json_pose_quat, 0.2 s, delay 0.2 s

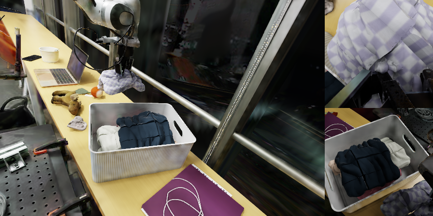R 649 295 235, 0 0 -100, 81 58 0, 38. Camera 292 -411 548, 60 63 -49, 78 -58 21
{"arm": {"position": [0.649, 0.295, 0.235], "rotation": [0.001, 0.457, 0.889, 0.000], "gripper": 0.038}}

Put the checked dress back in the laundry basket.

{"arm": {"position": [0.615, 0.235, 0.287], "rotation": [-0.001, 0.474, 0.880, -0.002], "gripper": 0.000}}
